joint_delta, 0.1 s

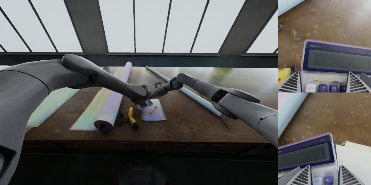R joints 11 -35 -60 -64 81 -57 9, 688 -56 98, 34 57 -75, 43 -80 -41, 49. L joints -45 15 125 -101 -162 -44 56, 640 32 96, 60 11 -80, 48 -84 25, 83. Base. Camera 53 27 639, 81 0 -59, 0 -100 0

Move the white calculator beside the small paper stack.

R494511512502517500470499 L492520506498503532485499 B500500500
